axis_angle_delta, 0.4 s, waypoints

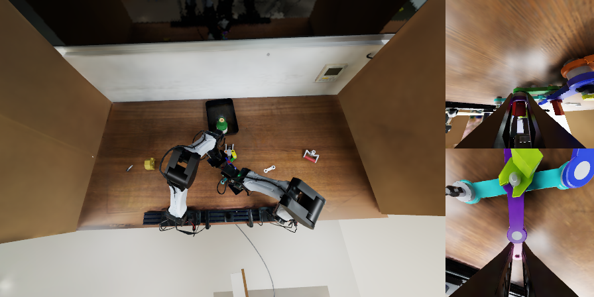R 149 -54 21, 3 -2 -100, 59 -81 3, 13. L 258 28 28, -40 -30 -86, 61 -80 0, 21. Camera 28 26 910, 37 0 -93, -4 -100 -1

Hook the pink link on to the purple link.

right position: -0.2 0.8 -0.2; rotation: -0.10 0.22 -0.97 14.5; gripper: 0.0
left position: 0.1 -0.2 0.0; rotation: 0.00 -0.61 -0.79 0.4; gripper: 0.0
